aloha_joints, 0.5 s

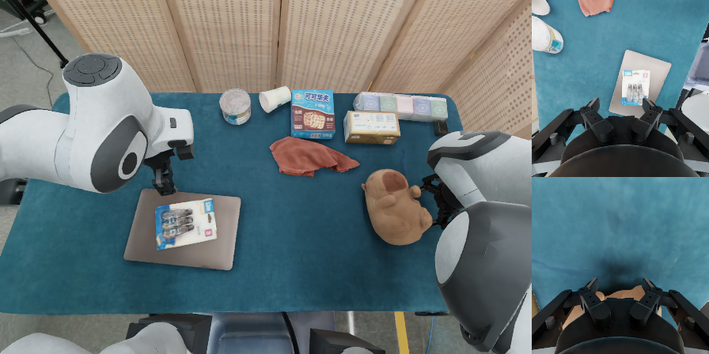R joints 15 24 -37 -133 37 140 -23, 448 -431 46, -4 17 -98, -96 -27 0, 85. L joints -17 -20 17 -150 8 130 21, 406 245 223, 0 0 -100, -95 -30 0, 85. Camera 173 3 832, 37 3 -93, 11 -99 1
[-0.304, -0.348, 0.297, -2.616, 0.133, 2.273, 0.367, 1.00, 0.261, 0.423, -0.651, -2.319, 0.642, 2.447, -0.397, 0.99]

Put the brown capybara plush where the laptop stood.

[-0.304, -0.348, 0.297, -2.616, 0.133, 2.273, 0.367, 1.00, 0.390, 0.307, -0.631, -2.478, 0.623, 2.550, -0.270, 1.00]
